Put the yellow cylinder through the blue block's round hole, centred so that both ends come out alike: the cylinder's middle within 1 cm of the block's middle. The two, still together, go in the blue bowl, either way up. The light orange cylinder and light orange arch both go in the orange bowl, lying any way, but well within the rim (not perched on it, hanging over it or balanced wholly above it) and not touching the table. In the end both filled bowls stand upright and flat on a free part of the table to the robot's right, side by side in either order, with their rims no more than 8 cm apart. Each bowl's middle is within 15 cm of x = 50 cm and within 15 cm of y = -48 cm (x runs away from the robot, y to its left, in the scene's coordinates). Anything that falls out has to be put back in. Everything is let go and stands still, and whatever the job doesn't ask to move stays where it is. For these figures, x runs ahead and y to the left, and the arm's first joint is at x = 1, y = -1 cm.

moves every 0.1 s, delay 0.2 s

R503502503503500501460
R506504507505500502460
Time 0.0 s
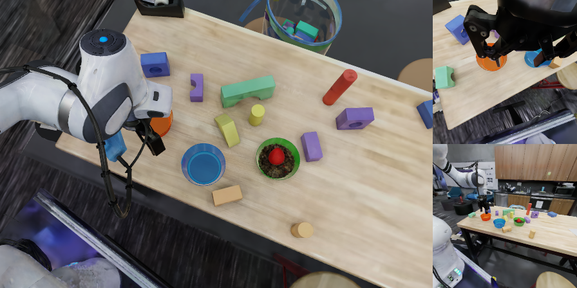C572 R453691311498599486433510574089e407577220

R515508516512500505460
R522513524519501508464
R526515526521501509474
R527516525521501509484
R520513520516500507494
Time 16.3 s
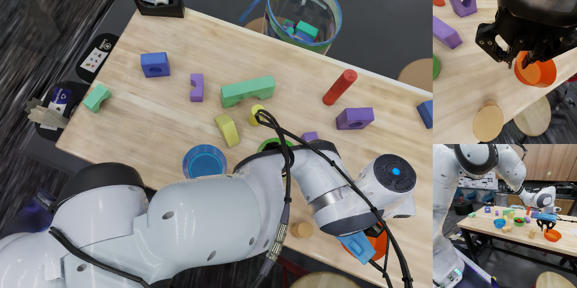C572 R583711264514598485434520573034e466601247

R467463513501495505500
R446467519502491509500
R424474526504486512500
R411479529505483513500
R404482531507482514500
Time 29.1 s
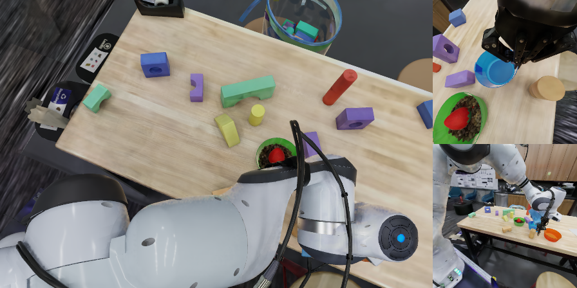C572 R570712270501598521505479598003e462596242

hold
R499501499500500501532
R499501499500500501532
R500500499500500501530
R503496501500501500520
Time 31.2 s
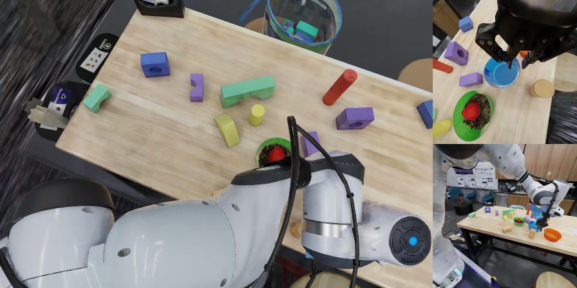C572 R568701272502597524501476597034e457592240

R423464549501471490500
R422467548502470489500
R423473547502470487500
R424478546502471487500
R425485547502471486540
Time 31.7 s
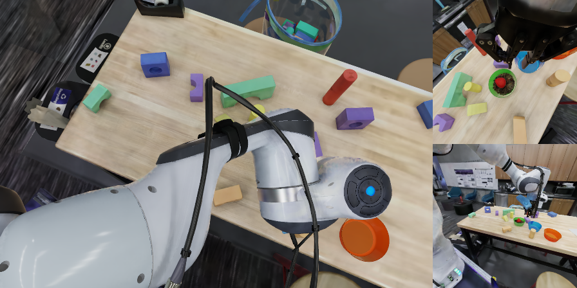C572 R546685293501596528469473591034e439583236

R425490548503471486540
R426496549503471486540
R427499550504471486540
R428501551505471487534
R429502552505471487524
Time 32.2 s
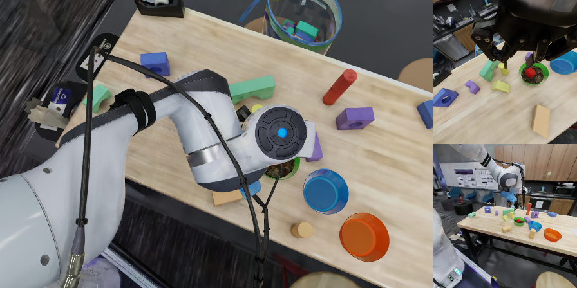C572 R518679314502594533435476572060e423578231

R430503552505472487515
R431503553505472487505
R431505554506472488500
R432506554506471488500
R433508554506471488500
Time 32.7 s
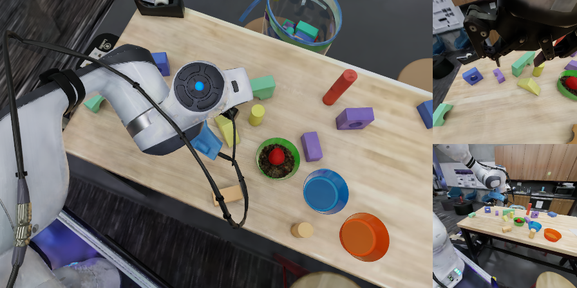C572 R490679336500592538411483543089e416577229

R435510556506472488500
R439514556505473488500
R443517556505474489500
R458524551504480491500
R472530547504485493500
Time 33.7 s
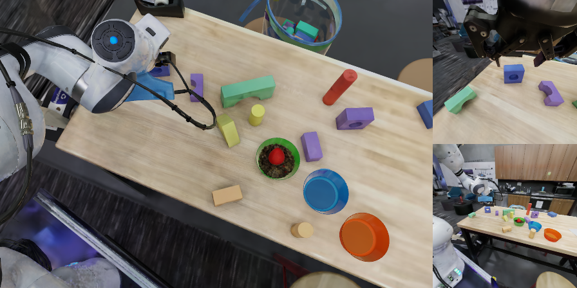C572 R451690367495590544400497493089e418579242

R503500508503498497500
R502500506502498498500
R502501506502498498500
R501502505
R501502504
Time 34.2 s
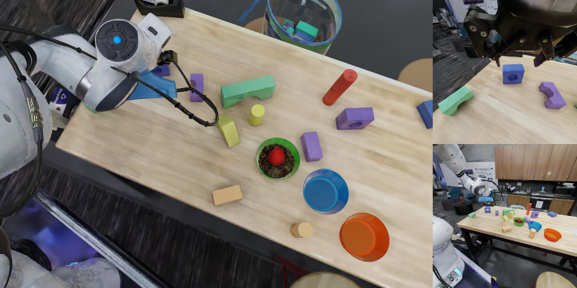C572 R451691369495589545400499492089e420580245

R501502502
R502501501
hold
hold
hold
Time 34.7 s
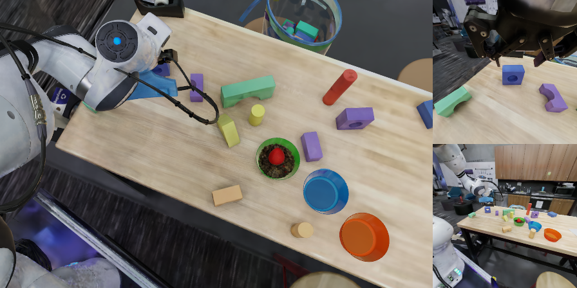C572 R452691370495589546400500490089e420581246

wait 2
R498505505
R498511510500501500500
R498522517
R498531521
R499537522
R499538522
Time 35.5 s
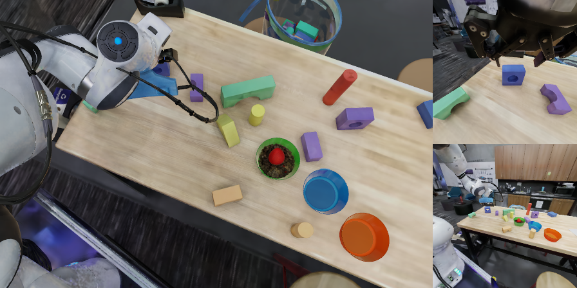C572 R451694373496589546400500490089e421582249

R499532519
R499525516
R499514511
R499506508
R499500505
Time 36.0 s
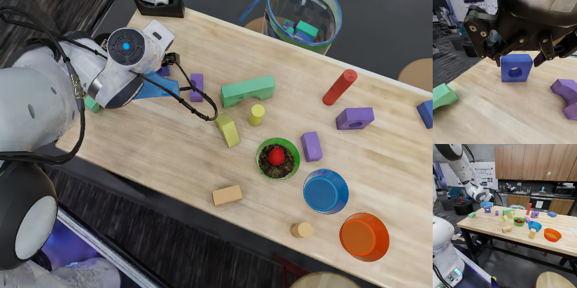C572 R451706378496589546400500491089e426586259

R499498503
R498498502500500500460
R498499501500500500460
R498499501500500500460
R500499500500501500460
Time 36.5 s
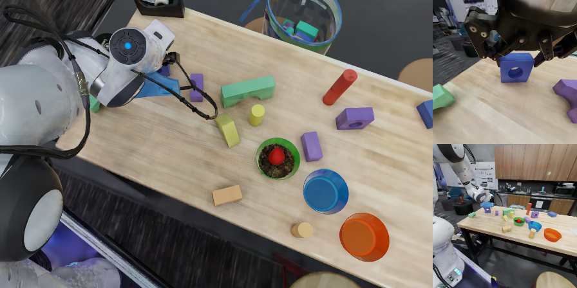C572 R451707379496589546400500491082e427587260

R501500499500501500460
R502500499500501500460
R502500499500501500460
hold
hold
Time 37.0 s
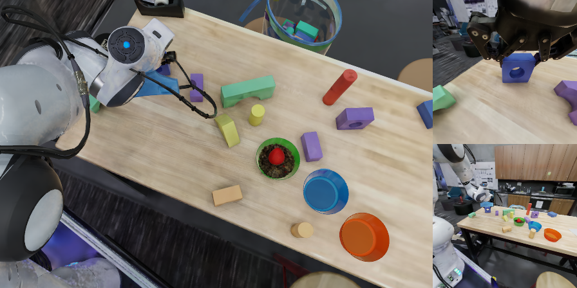C572 R451707380496589546400500491075e427587260

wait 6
R500492499
R500484499
R503462497499500500490
R505442494498499500490
R522433479493497499490
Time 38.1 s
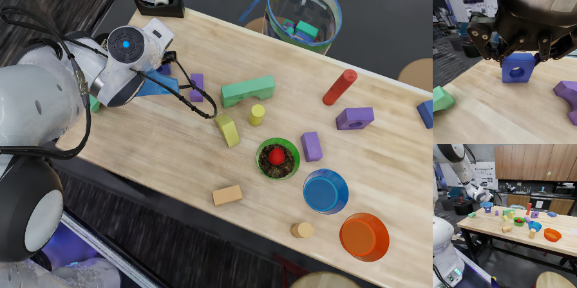C572 R451706380497589546400500492075e427587259

R537432465489496499490
R553442450486495498490
R563452443484495497490
R567464440482493497490
R567471440482492497490
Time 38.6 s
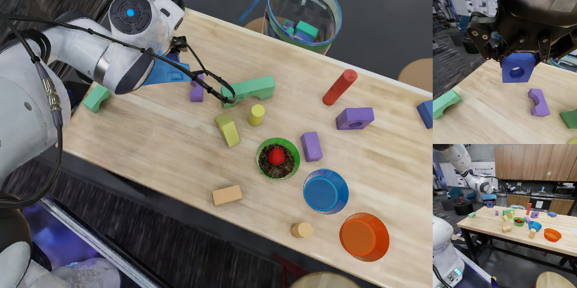C572 R463686372498592538401503489075e424582248

R567479442481491497490
R568483443482490497490
R568488443482490498490
R569491445482490498490
R571495446482490498490
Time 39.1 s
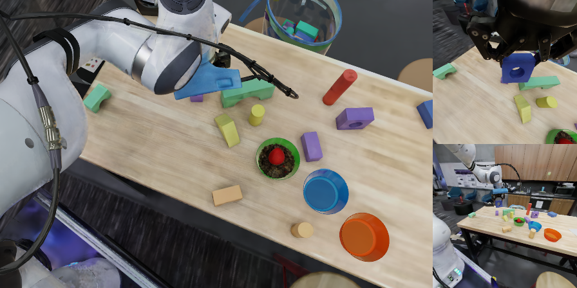C572 R490678349503598517402506482075e426580242

R572497447481491498490
R572498448481491499490
R573499448482491499490
R573499449482491499490
R574500448482491499490
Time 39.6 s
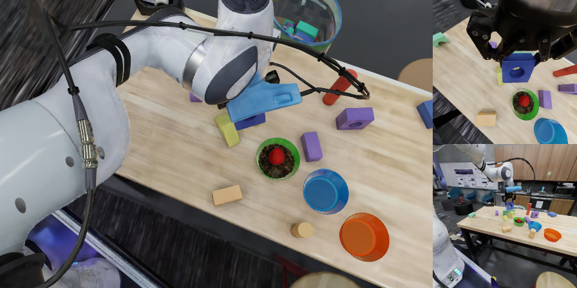C572 R518677327509599495404508472075e433583245

R573502448481491499490
R573504449481491499490
R571507451482492499490
R569509453483492500490
R555518464486494501490
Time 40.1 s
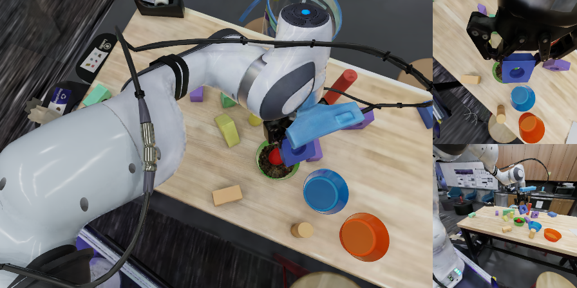C572 R546679305517595475408506462075e443588250

R541526474489495501490
R524525487493496502490
R513521497496497501490
R508510502498497501490
R505501503
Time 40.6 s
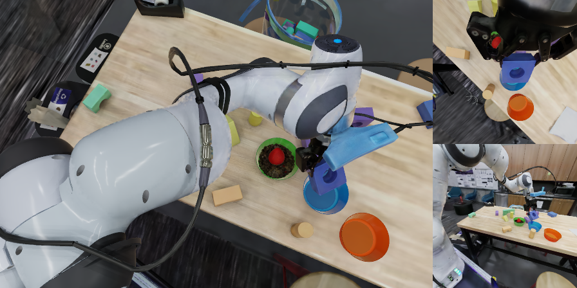C572 R563688292519590462410501457075e453595254

R504496503
R504494503
R503494503
R503495503
R502496502
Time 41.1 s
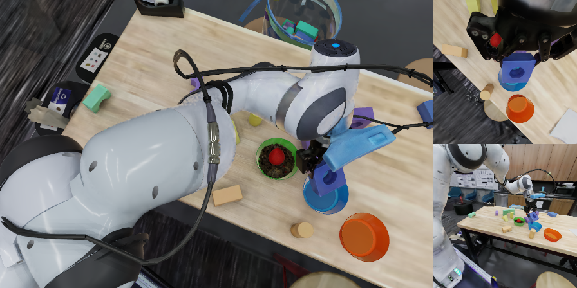C572 R564691292520590461410501456075e455596255

R501498501
hold
hold
R498501501
R497501501
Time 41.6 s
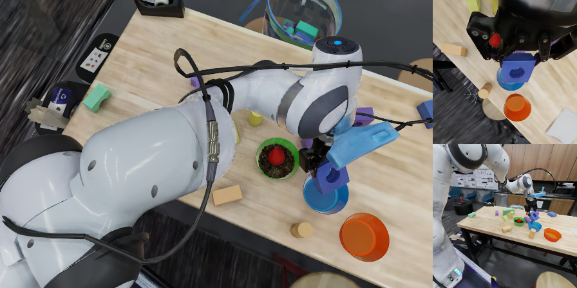C572 R565689293521590461411501454075e455596256

R497500500
R498499500
R498499499
hold
hold
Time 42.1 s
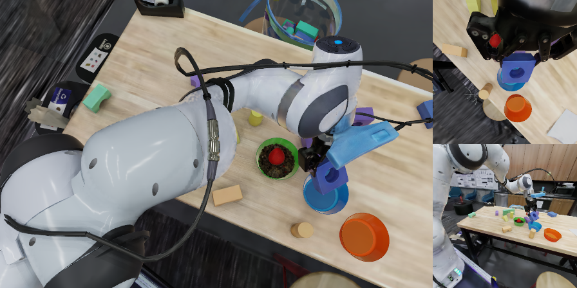C572 R565690293520590461411500455075e455597256

hold
R501505495
R503510491
R507521483
R509531477500501499490
R509538480
R508541486
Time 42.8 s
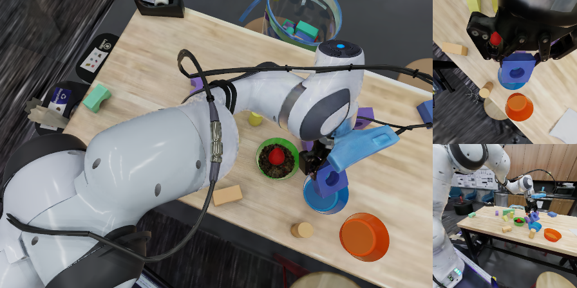C572 R565692290519590460410499456075e456597256

R505537493
R503532498502499497490
R502525500502499497490
R502520500502500497490
R502512499501500497490
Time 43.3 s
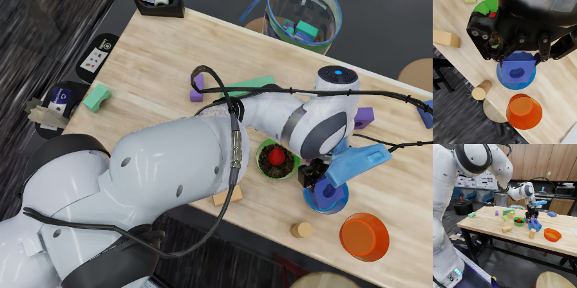C572 R567705286517590459410497456075e459600257

R502508499501500497490
R503504499501500496515
R503503500502500496515
R503503500502500496515
R502503499501501496509
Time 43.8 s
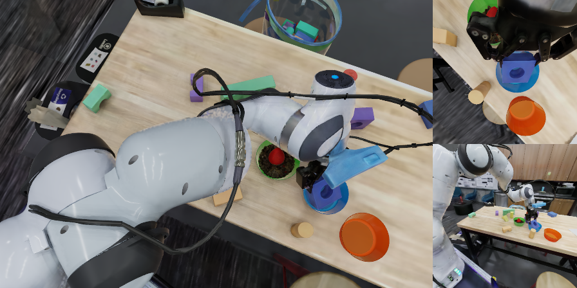C572 R567708286517590459411497455078e460601258

R501503498
R499501498
hold
R498498500
R498498500
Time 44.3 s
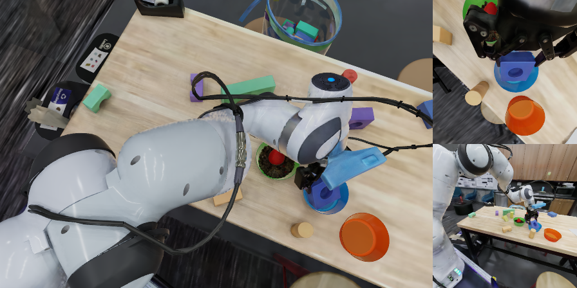C572 R568709286520589460410500456090e460601258

R498498500
R499498500
R498492502
R498485503
R496476505
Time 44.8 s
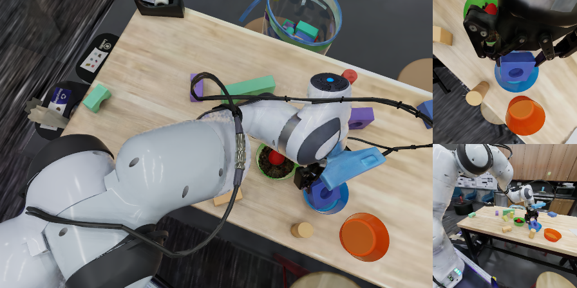C572 R567708286520589460410501456090e460601257

R494468506501501501500
R483468513506506501500
R473470520512512502500
R457477531522520502500
R445482538530527502500
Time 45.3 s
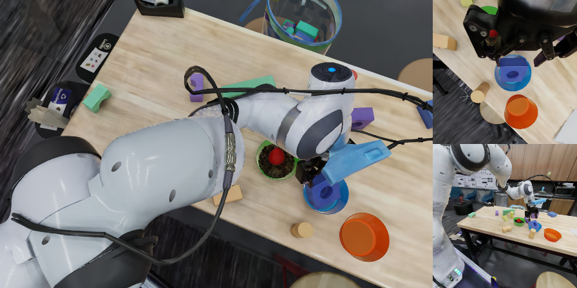C572 R567700290522591464409505458090e456597255

R437484543536531501500
R434484545539534500500
R432483544540535499500
R431483543540535499500
R433484540539534499477
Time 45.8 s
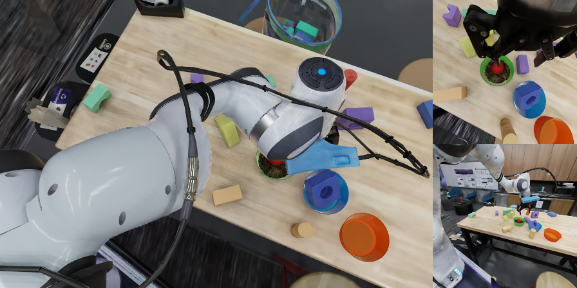C572 R549693307515599497401515495090e445588247

R435485537537533500477
R444487531532529500479
R452489526527525500489
R469501524520518500500
R483513523515513501500
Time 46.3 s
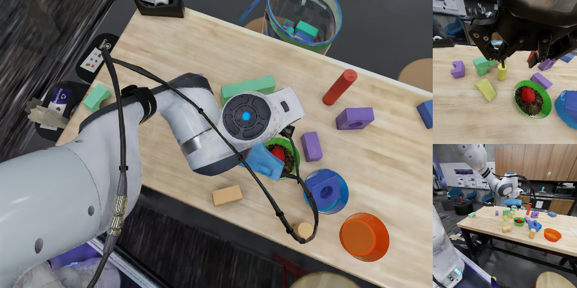C572 R527687324524590535409508541066e429580238

R496519519509508501500
R505521516504504501500
R509516513
R509511511
R509505511
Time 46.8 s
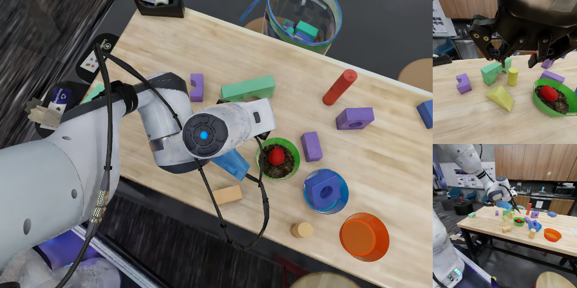C572 R520690329530584545416500555066e426579238

R508502512
R508501512
R508501512
R507502510
R505503507
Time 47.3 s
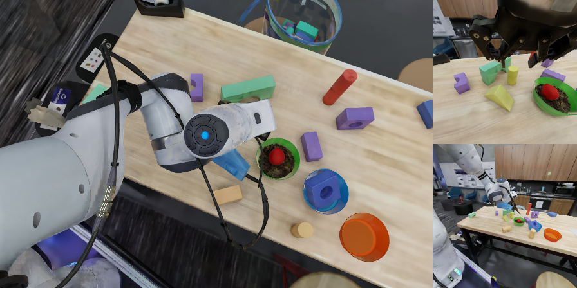C572 R520691330530584545417500555066e428580239

R504503503
R502501500
hold
R498499498
R497499499
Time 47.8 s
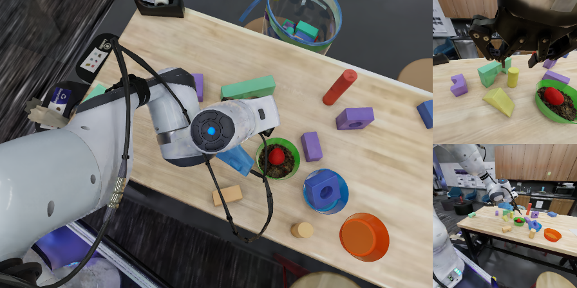C572 R522692332530584545416500555066e430581242

R496499499
R497499499
R497499498
R497499498
R497499498
R497499498
R498499498
R498499498
R498499498
R499500498
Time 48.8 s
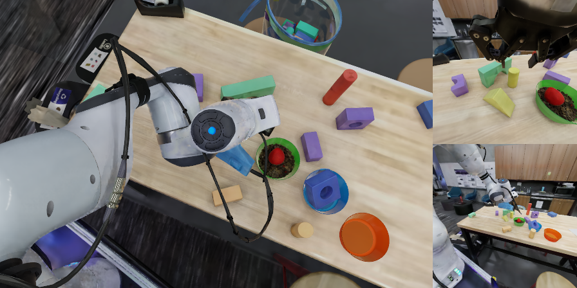C572 R522692332530584546416500554066e430581242

R499500498
hold
hold
hold
hold
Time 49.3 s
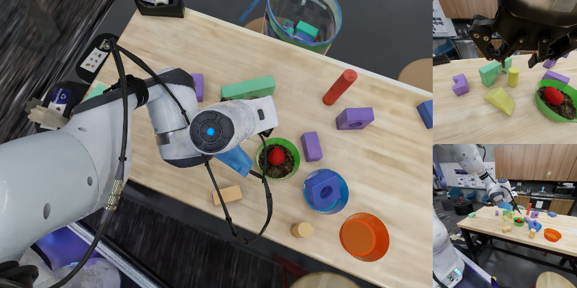C572 R522692332529584546416500554066e429581241

hold
R504506503
R506512507
R511521512
R515530518
R519534523
R522536526
R522532523500500497500
R521528520500500497500
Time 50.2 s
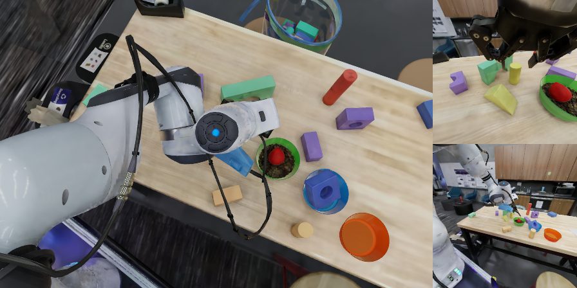C572 R522698334527585546416498554066e433583245

R518519515500500497500
R515511511500500497500
R512506508501500497500
R510503507501501497500
R510503506501501497460
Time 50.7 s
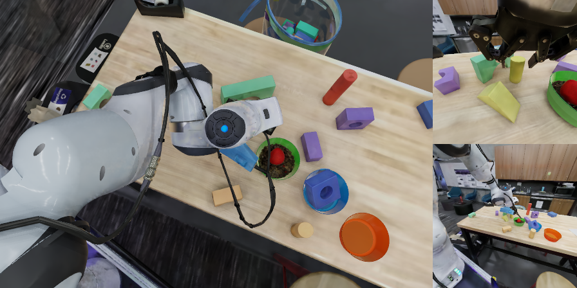C572 R525705338527585545416498554066e439587251

R509503506500501497460
R508504505500500497460
R506504504500500498460
R504503502500500499460
R502502501500500500465
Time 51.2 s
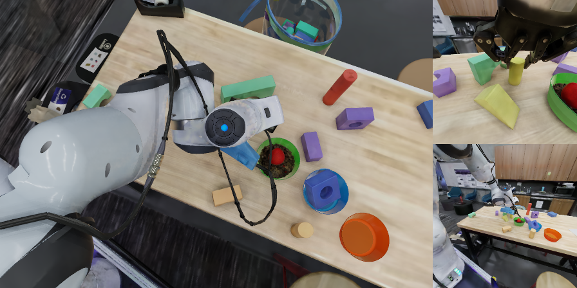C572 R527706339529584546416500554039e440587252

R500502499500500500465
R499501499500500500465
R498501499
R499501499
R499501499
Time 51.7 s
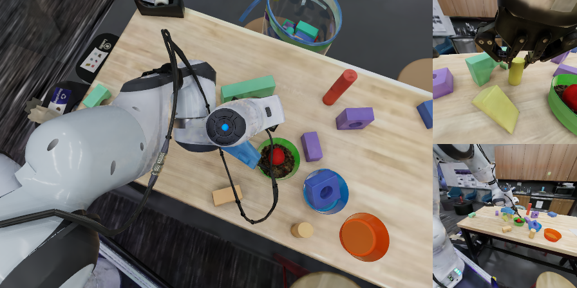C572 R528706340530584546416500554036e441588253

R499501499
R499501499
R499501499
R499501499
R499501499
R499501499
R499501499
R499501499
R499501499
R499501499
R499501499
R499501499
R499501499
R499501499
R499501499
R499501499
R499501499
R499501499
R499501499
R499494499
R499486499
R499464499
R499442499
R501420493501506506490
R501406485502512510490
R509408468502524517490
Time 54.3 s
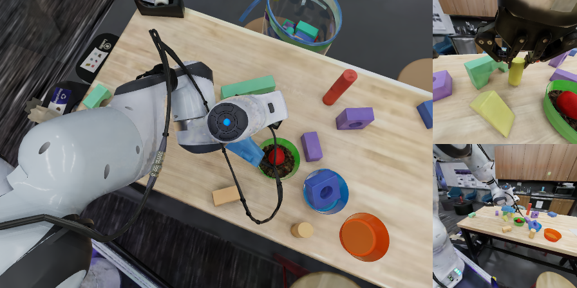C572 R530700340531584545416502554036e439586251

R518416456503533523490
R527434446502540527490
R534450441502543529490
R540466437501545529490
R544476436500545529490
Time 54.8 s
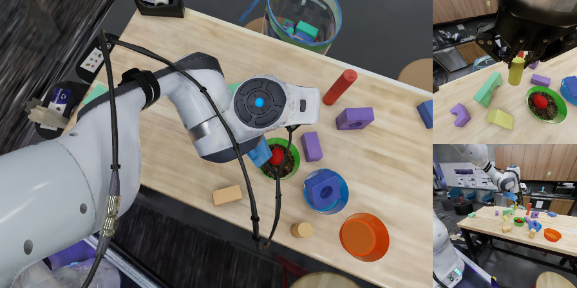C572 R536673328524589539439482577036e431580238

R546483436500545530490
R549488437500545530490
R550493440501546530490
R551497441501546530490
R550503443500546530490
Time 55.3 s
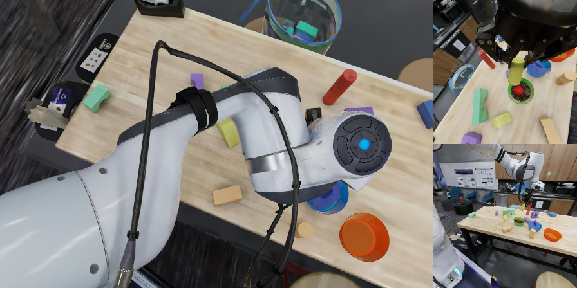C572 R551668302508594532498468595036e437582236

R549507445500545531490
R547516448500545531490
R546524451500544530490
R541529458499540528490
R536531465499536526490
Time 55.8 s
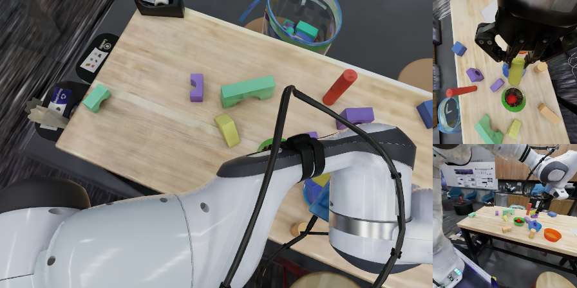C572 R566674278491593535559476577036e454590239

R525530482498528521490
R516528496498522516490
R507518507497513510490
R501508513497508507490
R501496511497505504490
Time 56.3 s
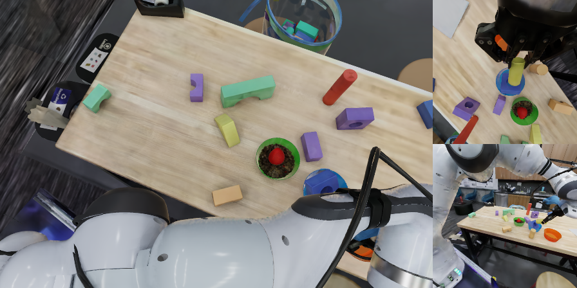C572 R576691267481589542587495549036e471603239

R502489508498504502490
R503486505498503501490
R503486503498503501490
R503486503498503501490
R503486503498503501490
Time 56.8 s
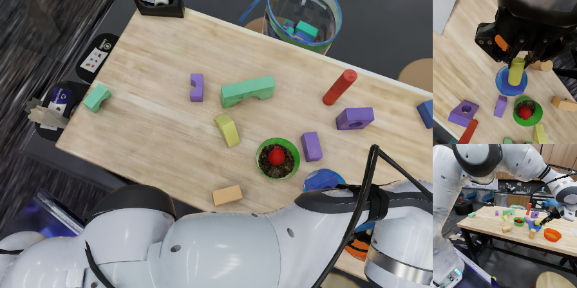C572 R576695269479588542589499546036e473606241

R501488502498502501490
R499491501
R497495498
R497498497
R497500496
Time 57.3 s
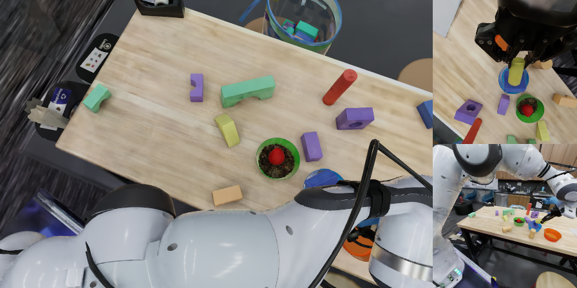C572 R577692271480589542590499544036e473606241

R498501497
R498501498
hold
hold
hold
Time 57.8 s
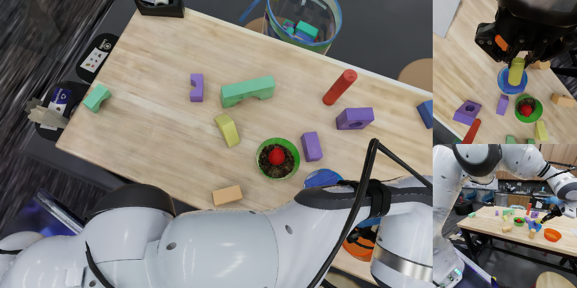C572 R576691270479589541590500544036e473606241

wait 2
R499504501502500500490
R498507502503500501490
R497511503505500502490
R497515504507500502490
R497516506507500502490
R498516507507499502490
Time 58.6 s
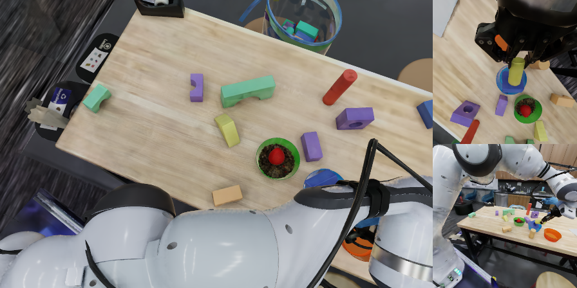C572 R575693270478589541590502544036e473606241

R499513509507499501490
R500510510506499500490
R501506508505500499490
R502504506505500499490
R503503505505500498490
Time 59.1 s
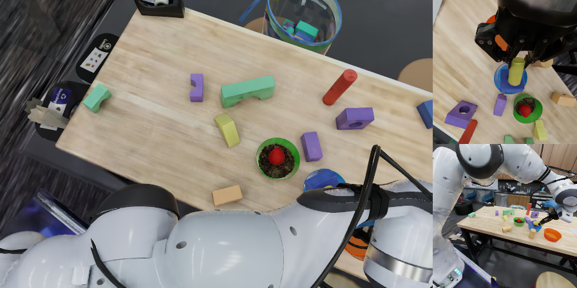C572 R574697271476587543590503544036e474607241

R503502504504500498490
R504506502504500498490
R506510501504500498490
R506512499502500498490
R507514499500500497490
R506512501496500495490
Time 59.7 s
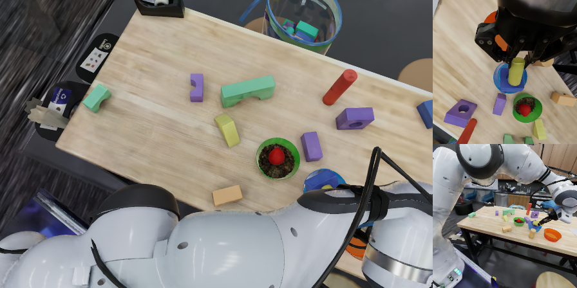C572 R573698271475586545589503545036e474607241

R505510503493500494490
R503507504491500494490
R500504504491500494490
R499500502493501495490
R499499499495501497490
